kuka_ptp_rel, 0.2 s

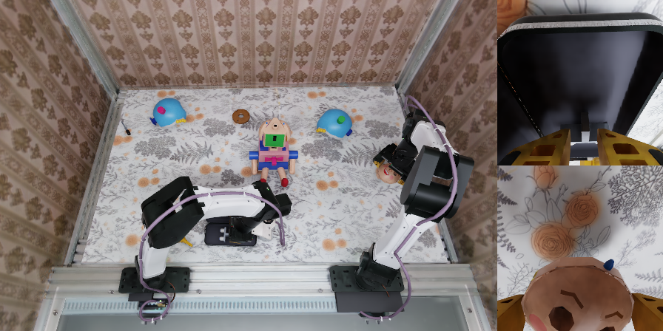R joints -22 108 77 -58 -1 27, 320 -429 59, 0 0 -100, -74 -67 0, 70. L joints -66 112 73 -70 -10 25, 134 76 33, -1 38 -93, -100 3 2, 16. Camera -154 6 958, 49 2 -87, 0 -100 -3

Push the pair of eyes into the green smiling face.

R: GRIP(29.0)
L: PTP_REL {A1 0.27, A2 0.11, A3 -0.96, A4 1.09, A5 -0.10, A6 0.24}
L: GRIP(16.4)
